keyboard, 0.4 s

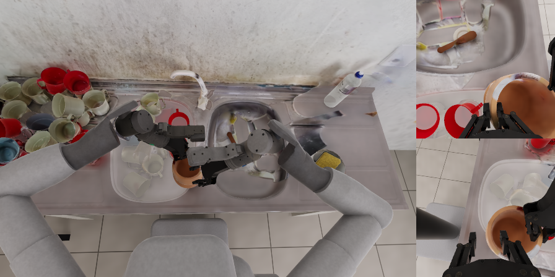R 14 710 164, -65 74 -15, -22 0 97, 36. L -8 767 257, 55 84 -1, 3 -2 -100, 10. Camera 1046, 7 93 37, 100 -8 0

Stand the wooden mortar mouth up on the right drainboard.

R> a8 f38 w2 x1 L> x10
